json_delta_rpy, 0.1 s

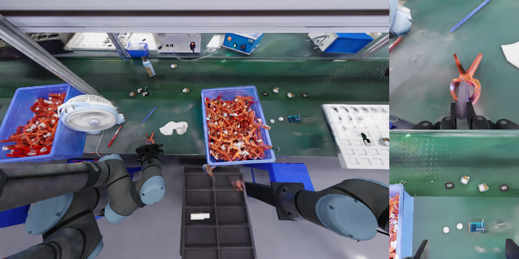R 371 -537 437, 49 -1 -87, 1 -100 2, 88. L 245 263 37, 60 41 -69, 33 -91 -25, 16. Camera 117 2 648, 37 1 -93, 2 -100 -1

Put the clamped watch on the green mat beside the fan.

{"left": {"position": {"x": -0.6, "y": -0.8, "z": 6.1}, "grip": 0.48}}
